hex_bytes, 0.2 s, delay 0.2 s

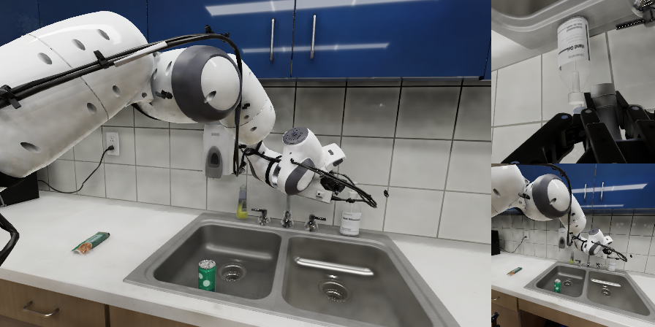R 321 220 836, 55 58 59, -73 0 68, 23. Camera 432, 1 15 99, 100 -3 0

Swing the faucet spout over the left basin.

8C28706EE800800800FFF
